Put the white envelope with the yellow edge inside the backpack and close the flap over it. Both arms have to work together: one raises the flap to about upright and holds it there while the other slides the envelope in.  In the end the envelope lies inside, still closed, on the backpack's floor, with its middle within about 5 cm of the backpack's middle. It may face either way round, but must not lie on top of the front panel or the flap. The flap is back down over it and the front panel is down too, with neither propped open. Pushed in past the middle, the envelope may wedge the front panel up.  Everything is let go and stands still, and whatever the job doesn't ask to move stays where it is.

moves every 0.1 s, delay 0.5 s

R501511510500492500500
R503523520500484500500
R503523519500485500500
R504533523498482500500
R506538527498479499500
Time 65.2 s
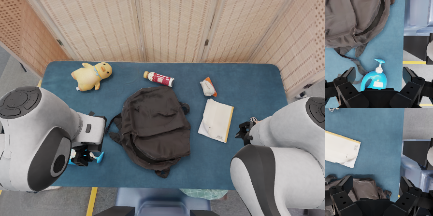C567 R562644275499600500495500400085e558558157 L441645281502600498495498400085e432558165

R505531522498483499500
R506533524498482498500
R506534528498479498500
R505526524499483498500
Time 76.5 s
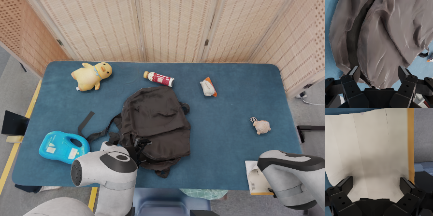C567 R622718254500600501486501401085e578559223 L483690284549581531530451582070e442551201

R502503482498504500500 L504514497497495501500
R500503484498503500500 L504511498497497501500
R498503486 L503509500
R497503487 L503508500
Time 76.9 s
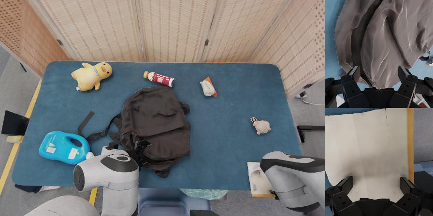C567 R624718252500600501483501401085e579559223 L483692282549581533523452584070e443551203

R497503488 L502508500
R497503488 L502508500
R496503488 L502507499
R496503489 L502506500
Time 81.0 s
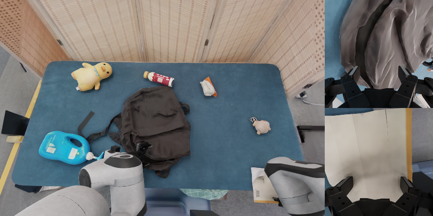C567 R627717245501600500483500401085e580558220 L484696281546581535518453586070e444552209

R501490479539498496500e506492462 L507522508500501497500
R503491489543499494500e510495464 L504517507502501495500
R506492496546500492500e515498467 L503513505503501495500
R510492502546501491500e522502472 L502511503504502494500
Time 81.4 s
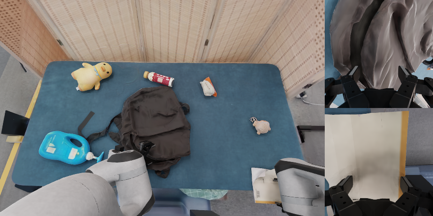C567 R626716240499600509490509401085e580557216 L488700283547581536519451585070e445553215

R513492503544502490500e529506479 L501511501505502493500
R512494502538502492500 L501508501505502493500
R507500501530502495500 L500506501505501493500
R501506506522500498485 L500503501505500493500
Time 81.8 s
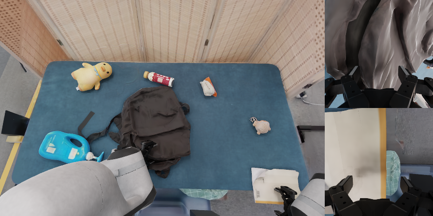C567 R624716233496594535491534407085e584556208 L490703285552577538517448583070e446554221

R499508509518498500485 L499500501505500493500
R499509509511498501460 L499497501505500492500
R500508507506498501460 L498494501505499492500
R500505504502498501460 L497490501505499492500
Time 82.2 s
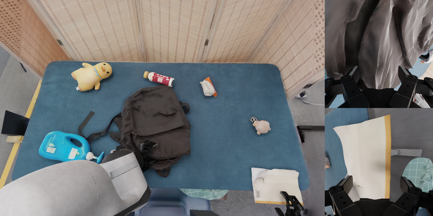C567 R627712234507569572494572431085e591557202 L490702285558570541514441580070e444554221

R501500504501498501460 L497486501505499491500
R500497504501498501461 L496482502506498491500
R500494504501498501474 L496479502506498491500
R499492503501498501487 L495478503506497491500
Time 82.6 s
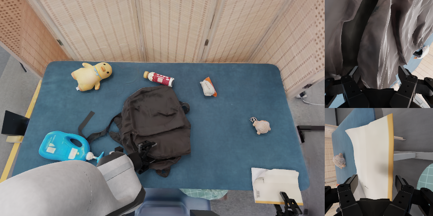C567 R627714236508558581495581442060e599561202 L490701286563564545509437577070e443554222

R497493499498498501494 L496477505506497490500
R496482508496498502495 L496478506505496490500
R495471517494498502495 L497480507504496490500
R494469520494498502495 L498486504502497492500
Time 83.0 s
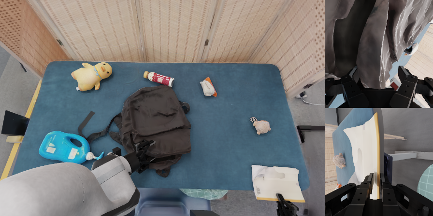C567 R628713237508556582496583444006e601562203 L489697288567553551499431573070e442553220

R492462529493498502495 L498486506501497492500
R489460534491498502495 L498485508501496492500
R488466529492499502495 L499487507500496493500
R488467533491499501495 L498486510501496492500
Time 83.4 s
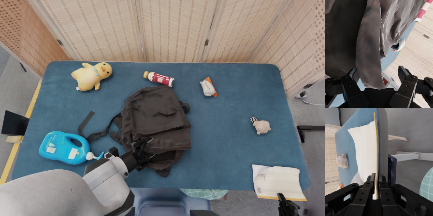C567 R629712238508558581496582442005e597560202 L488690291570543558489427567070e440552217

R488469535489500501495 L498485512501496491500
R489475529490500501495 L498488510501496492500
R488475533489500501495 L498489512501496493500
R489474535488500501495 L498488514501496493500
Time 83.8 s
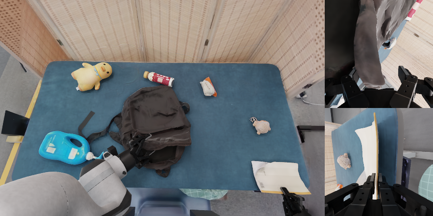C567 R629704245505564577497577436005e585555200 L488686293570536561483425564070e440552215

R492478530490500501495 L499490512500496493500
R490476534489499501495 L499490516500496493500
R489476535488499501495 L499490519501496493500
R491479529490499500495 L500492518500497494500
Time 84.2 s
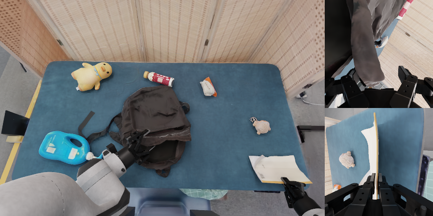C567 R627697254504572570497570428005e572552198 L487681297570529565475425561070e439552215

R485478531490499499495 L500490520501497494500
R480478531490499499495 L500489522501497494500
R482480525491500499495 L500491520500497495500
R476479526492500499495 L499491520500497495500
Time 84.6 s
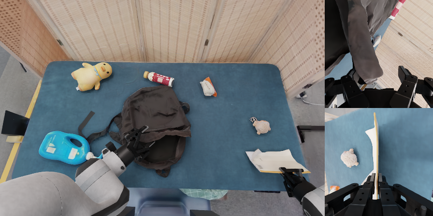C567 R625691265502580559496559420005e565551197 L486677301569522569468424556070e439552215

R472479526493500499495 L499490520501497495500
R475482520495500499495 L499492517500498495500
R471482520495500498495 L499492518501498496500
R467482519494500498495 L498491520501497496500
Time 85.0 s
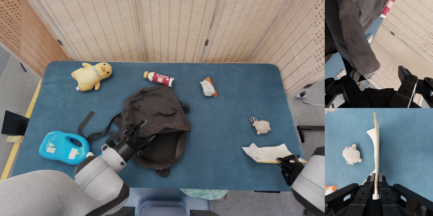C567 R620687274501586550497550414005e561551197 L486672306567516572462423552070e438552215

R472484514495501498495 L499494518501498496500
R469483515495501498495 L499494519502498497500
R468483514495501498495 L499494521503498497500
R474485510495501498495 L499497519502498498500
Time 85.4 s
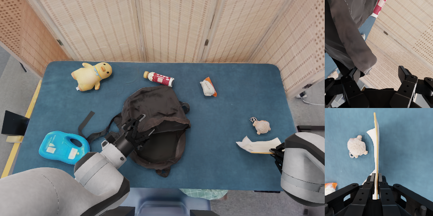C567 R614684281499589545497545411005e557550197 L485668311566512575459423549070e438552215

R471485512495501498495 L500499519502498499500
R469483514494501498495 L500501520503498500500
R474484513495501499495 L501503517
R472483515495501499495 L501506516502498500500
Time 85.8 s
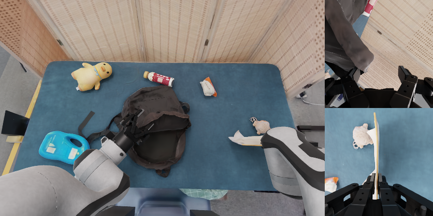C567 R604680288499592540497540408005e553551195 L484664315564507577455422544070e438552215

R474484515495501498495 L501508515
R476485514495501498495 L502510514501499501500
R484487510496501498495 L503513512
R487488508497501498495 L503514511
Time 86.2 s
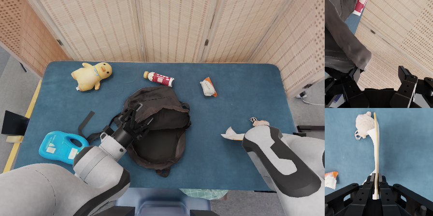C567 R595678293500594535497535406005e548551194 L483659319562502579453421539070e438552215

R490489506497501498495 L503515510
R490490505497501498495 L503516510
R490490505497501498495 L503516509
R491490504497501497495 L503516509
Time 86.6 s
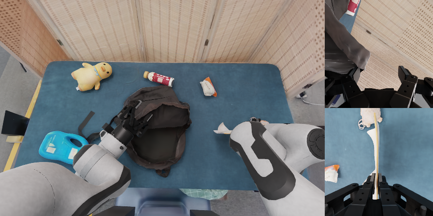C567 R585674299499595531498531405005e544552194 L483657322560500580453419535070e438552215

R493491504497501497495 L503516509
R494491503497501497495 L503516509
R494491503497502497495 L503516508498500500500
R495491502498502497495 L502515506
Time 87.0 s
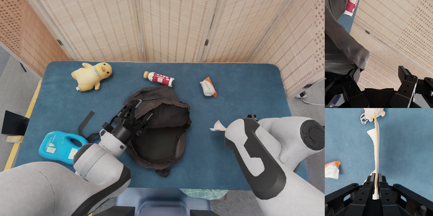C567 R582673301498596529498529404005e543552194 L483656322560499580453419534070e438552215

R498492501498502497495 L502512503
R500493499498501497495 L501507500
R502493498498501497495
R502494498499501497495 L500497498
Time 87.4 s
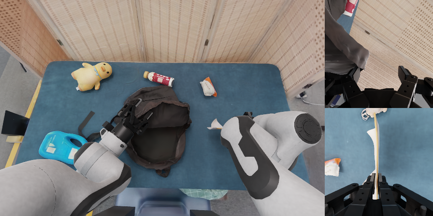C567 R579672303498596528498528404005e542552195 L483657324560499580453419534070e438552217

R502494498499501497495 L499495498
R501494498499501497495 L499495498
R501495498 L499495498
R501497499 L499495498
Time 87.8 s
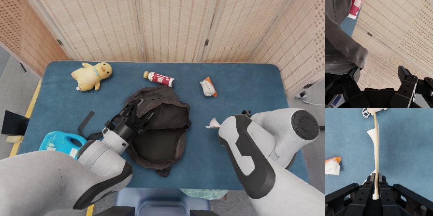C567 R578672304498596527498527404005e541552195 L484662325560501580453419536070e438554222

L499495498
L499495498
R500502500 L499496498
R500502500 L499497497
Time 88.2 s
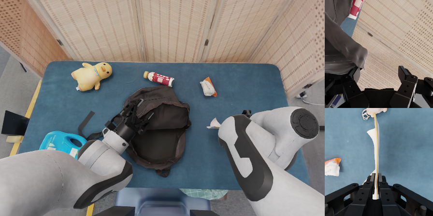C567 R578671303500597526497526403005e540553194 L484662325560501580453419536070e438554222

R499502500 L499499497
R499502500 L500501497
R499502500 L500502497
R500502500 L500502498
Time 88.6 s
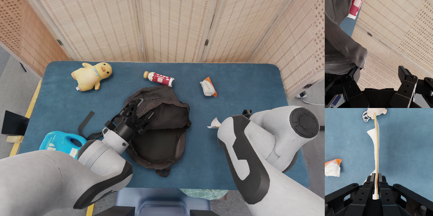C567 R578670303501597526497526403005e539553193 L484661325560501580453419536070e438554222

R500502500
R500502500
R500502500
hold
